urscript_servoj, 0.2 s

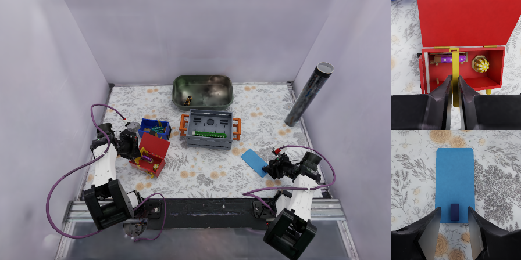R joints -35 43 21 -44 -54 -60, 183 -286 69, 65 53 -54, 63 -78 0, 40. L joints 21 67 47 -50 34 35, 232 312 104, 47 -42 -78, -39 -89 24, 8. Camera -196 38 975, 54 1 -84, 0 -100 -1
servoj([-0.6040, 0.7447, 0.3591, -0.7675, -0.9462, -1.0559]) # right
rq_move(147) # right
servoj([0.3682, 1.1754, 0.8125, -0.8640, 0.5914, 0.6086]) # left
rq_move(234) # left

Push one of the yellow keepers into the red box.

rq_move(145) # right
servoj([0.3700, 1.1657, 0.7911, -0.8441, 0.6158, 0.6113]) # left
rq_move(255) # left
